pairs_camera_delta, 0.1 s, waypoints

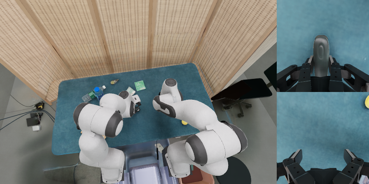R 200 96 1179, 2 47 88, 40 80 -44, 85. L -42 154 1285, 17 41 89, 42 79 -45, 29. Camera 1250, -2 -47 -88

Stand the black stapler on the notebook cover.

R: position x=+0 y=+0 z=-1 rotation rx=+0.3 ry=+0.5 rz=+0.0 grip=+1 | L: position x=-31 y=-11 z=-47 rotation rx=+1.1 ry=+0.0 rz=-0.1 grip=-28
